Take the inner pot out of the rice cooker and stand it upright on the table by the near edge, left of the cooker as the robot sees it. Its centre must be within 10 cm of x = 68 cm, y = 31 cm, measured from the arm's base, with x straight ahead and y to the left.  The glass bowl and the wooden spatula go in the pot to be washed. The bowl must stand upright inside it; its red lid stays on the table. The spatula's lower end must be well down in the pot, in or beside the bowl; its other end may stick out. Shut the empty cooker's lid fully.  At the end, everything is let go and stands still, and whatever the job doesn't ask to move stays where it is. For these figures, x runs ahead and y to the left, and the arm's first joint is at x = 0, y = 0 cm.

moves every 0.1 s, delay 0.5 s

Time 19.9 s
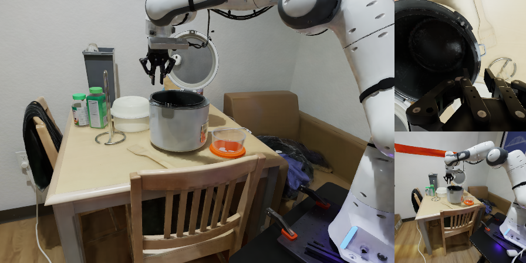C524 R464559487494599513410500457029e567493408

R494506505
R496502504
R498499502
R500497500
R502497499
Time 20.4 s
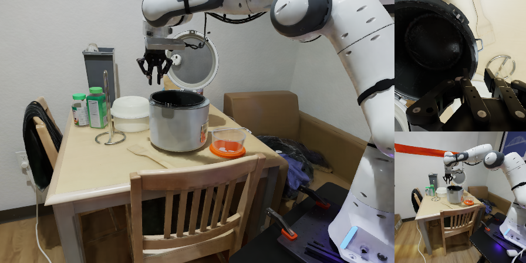C524 R462561488494599513410500457029e564496410

R502498499
R503499498
R503500498
R502500498
R502500498
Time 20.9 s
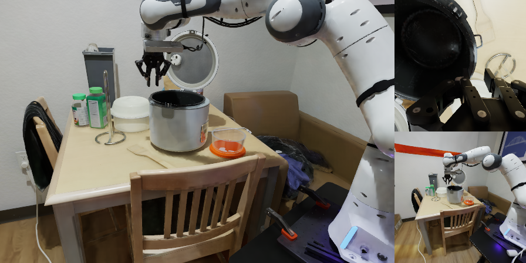C524 R460561490493599513410500456029e563499411

R502500498
R502500498
R502500498
R502500498
R502500499
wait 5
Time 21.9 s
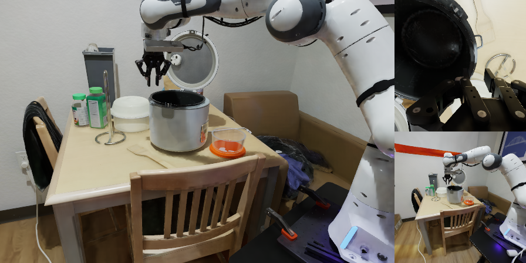C524 R461561489494599513410500456029e563498411

hold
R497514501498500500500
R495527501497500499500
R495537502496500499500
R493542503495500499500
